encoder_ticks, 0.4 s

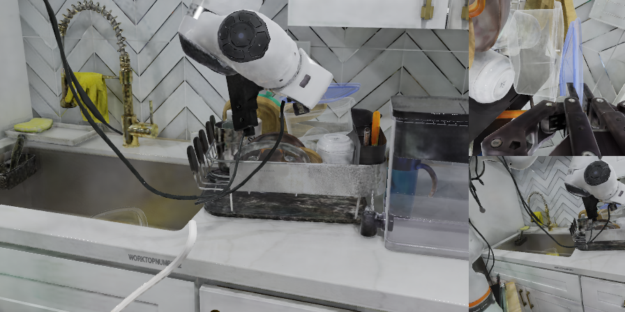R joints -19 5 9 -113 92 141 -40, 730 -36 257, 79 49 -37, 13 46 88, 8. Camera 76 -760 442, 53 79 -32, 83 -56 0
1829,2110,2146,766,3091,3655,1593,8

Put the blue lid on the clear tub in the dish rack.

1835,2127,2151,777,3107,3666,1580,0
